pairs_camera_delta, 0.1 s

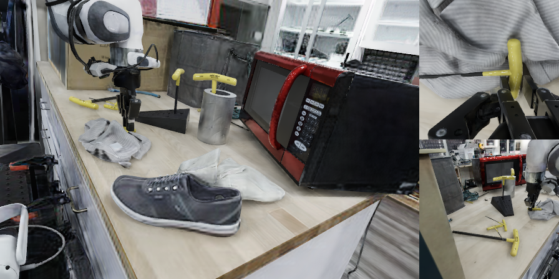R -240 -39 751, -6 96 26, -60 -25 76, 23. Camera 306, 17 -91 -37

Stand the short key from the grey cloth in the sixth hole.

position x=+2 y=+5 z=+7 rotation rx=-0.6 ry=+0.6 rz=-0.1 grip=-8
